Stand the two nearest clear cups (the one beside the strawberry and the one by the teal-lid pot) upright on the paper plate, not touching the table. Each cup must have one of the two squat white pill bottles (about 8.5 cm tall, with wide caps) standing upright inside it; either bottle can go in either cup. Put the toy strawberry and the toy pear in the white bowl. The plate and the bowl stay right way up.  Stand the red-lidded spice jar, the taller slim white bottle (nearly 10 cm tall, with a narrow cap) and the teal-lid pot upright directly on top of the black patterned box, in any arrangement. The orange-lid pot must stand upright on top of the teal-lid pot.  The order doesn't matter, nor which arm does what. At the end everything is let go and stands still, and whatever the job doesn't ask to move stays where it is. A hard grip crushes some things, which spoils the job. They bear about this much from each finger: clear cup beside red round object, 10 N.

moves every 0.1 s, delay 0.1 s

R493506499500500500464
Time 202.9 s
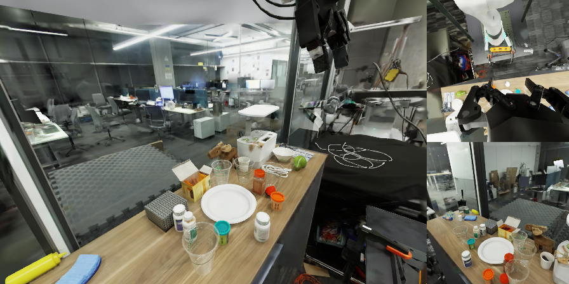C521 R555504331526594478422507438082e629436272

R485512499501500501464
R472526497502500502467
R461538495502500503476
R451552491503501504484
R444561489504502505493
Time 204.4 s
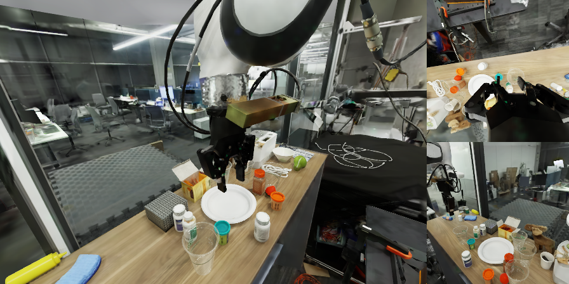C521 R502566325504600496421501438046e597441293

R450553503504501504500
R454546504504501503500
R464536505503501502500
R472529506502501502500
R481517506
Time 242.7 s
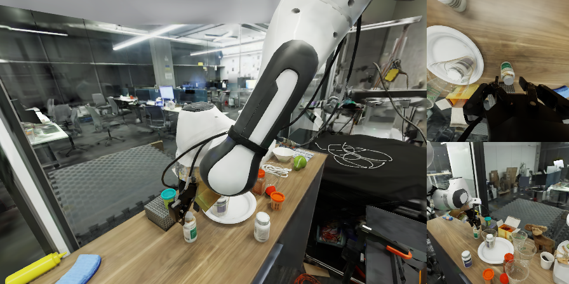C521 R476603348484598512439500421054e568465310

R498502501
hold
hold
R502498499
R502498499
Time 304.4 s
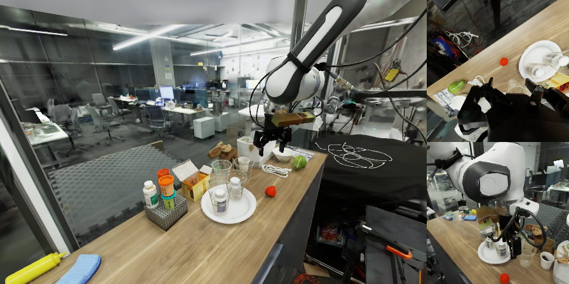C521 R554579399500600500404500473082e604446315

R499502502
R499502502
R499502502
R499502502
R499502502
R499502502
R499502502
R499502502
R499501502
R499500502
R499500502
hold
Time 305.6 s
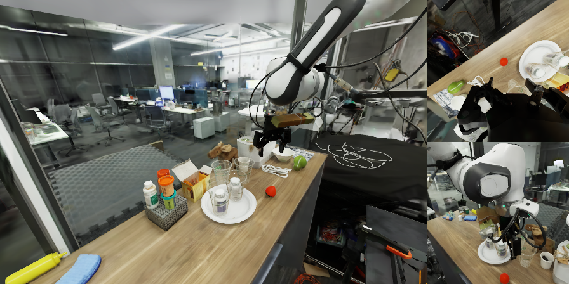C521 R554580399500600500404500473082e604446316

hold
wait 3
R503502502499501499500e499502503
R512510508496504499500e496506510
R526521517493508499500e492514520
R543534528489513499500e487523531
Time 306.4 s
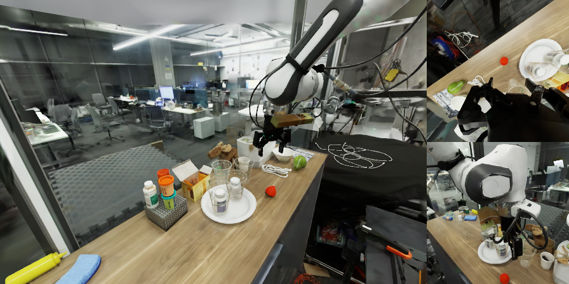C521 R556581401499600499403499477082e603449319

R558545538487516499500e481534541
R569553546486518499500e475544547
R576555552488518499500e470553549
R579552558491517498500e467561548
R579544562495514497500e465566544
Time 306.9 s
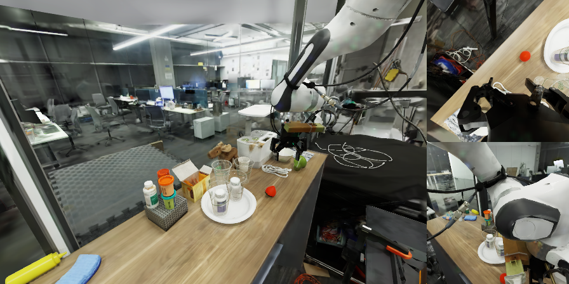C521 R584599416495599484400495502082e598461332

R574532566499510496500e465569538
R564519569503505496500e466569531
R551508569507500495500e468566524
R537499565508496495500e470562518
R523494557508493494500e474555512
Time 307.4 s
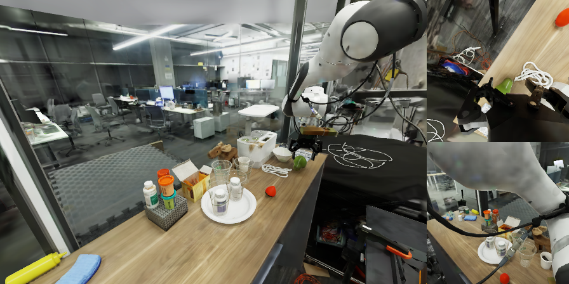C521 R611606440495599490401496513082e589483344

R513492546507492494500e479545508
R505493532504493495500e485533505
R502495519502495496500e490521502
R502495510500497497500
R502494505
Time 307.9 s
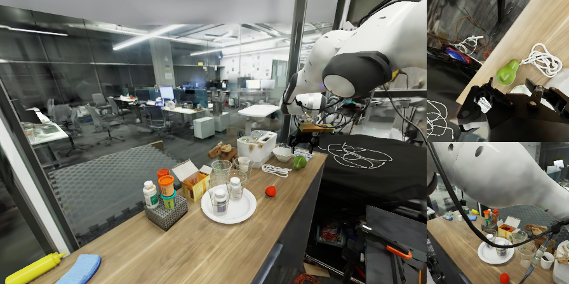C521 R613606450499600495400500507082e584493347

R502493502
R502492501
R501492501
R501494500
R500496500
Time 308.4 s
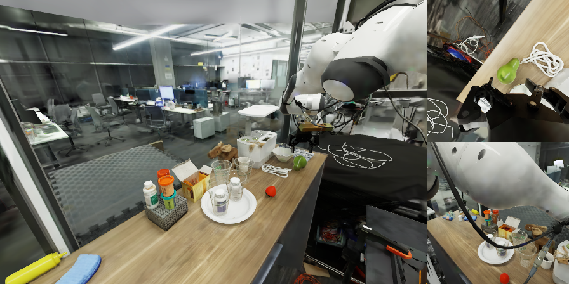C521 R613604451500600494400500506082e584494347

hold
hold
hold
hold
hold
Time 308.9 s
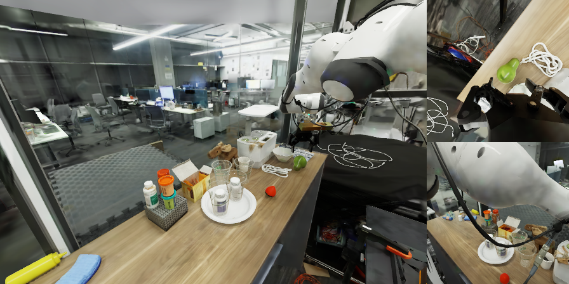C521 R613604451500600494400501506082e584495347

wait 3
R500508500
R500517501501499501500
R500527501
R501536502
R501535504
R502531506
